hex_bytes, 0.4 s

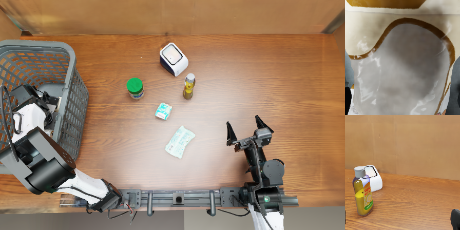R 242 697 216, -21 0 98, 98 -1 21, 98. L -498 832 249, -39 92 5, 92 39 -6, 97. Camera 896, 0 95 33, 100 0 0

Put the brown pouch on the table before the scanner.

80080080080080080000080D7D08107E57F77FF002
